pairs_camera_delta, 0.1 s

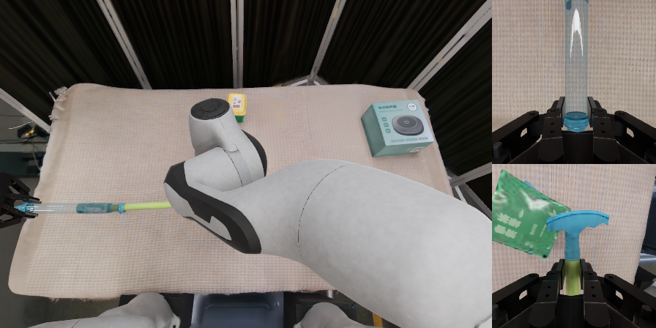R -67 96 725, -1 59 81, 7 80 -59, 18. L -579 118 712, 18 35 92, 1 93 -36, 26. Camera 853, 1 -36 -93

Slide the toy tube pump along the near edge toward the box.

R: position x=-17 y=-1 z=+2 rotation rx=+0.8 ry=+0.7 rz=-0.8 grip=-18 | L: position x=+7 y=+0 z=+3 rotation rx=-0.6 ry=-1.1 rz=+0.4 grip=-26
